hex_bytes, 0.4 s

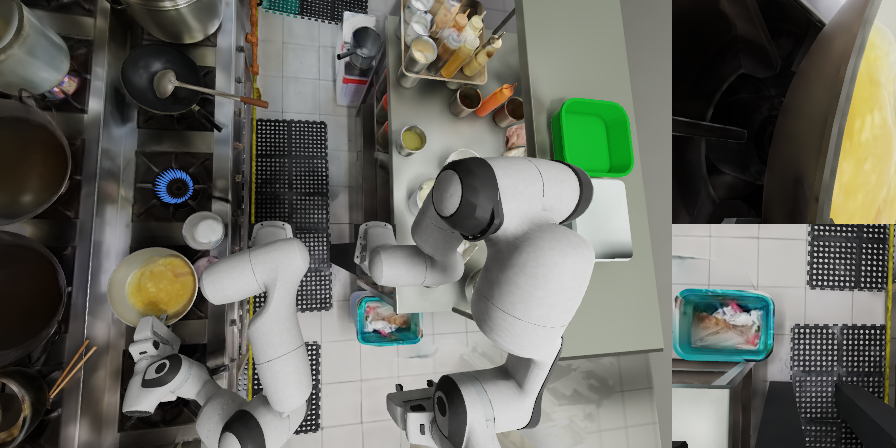R 318 650 -378, -1 100 1, -100 -1 -4, 78. L -477 989 -265, -14 70 70, -16 -71 68, 14. Camera 1045, 15 98 9, 99 -15 0

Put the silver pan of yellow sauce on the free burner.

80080080080080080000080B7418BB800800800FF8
